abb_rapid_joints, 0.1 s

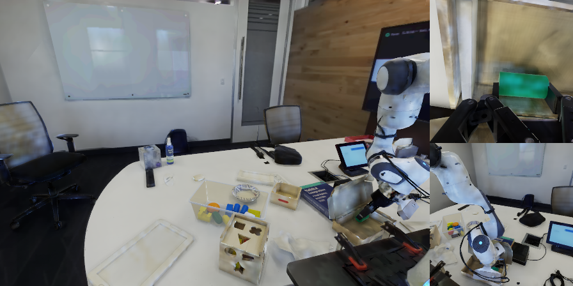R joints -22 50 -13 -121 103 154 -149, 402 -292 29, 35 10 -93, -29 96 0, 61. Camera -148 615 679, 89 -28 -36, -30 -96 2
MoveAbsJ [-21.9,50.1,-13.2,-120.7,103.3,154.1,-148.7], vmax, fine, tool0;
g_MoveTo 60.8;

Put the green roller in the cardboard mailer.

MoveAbsJ [-21.6,49.7,-13.4,-121.7,105.7,155.2,-150.9], vmax, fine, tool0;
g_MoveTo 20.6;
